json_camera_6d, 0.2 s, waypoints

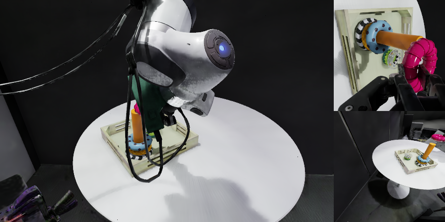R -39 -1 644, -37 29 89, -34 -93 16, 26. Camera 548, -1 -87 -49
{"arm": {"position": [-0.039, -0.001, 0.644], "rotation": [-0.864, 0.248, -0.439, -0.344, -0.926, 0.155], "gripper": 0.026}}

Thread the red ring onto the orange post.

{"arm": {"position": [-0.067, -0.015, 0.657], "rotation": [-0.876, 0.233, -0.423, -0.331, -0.928, 0.174], "gripper": 0.000}}
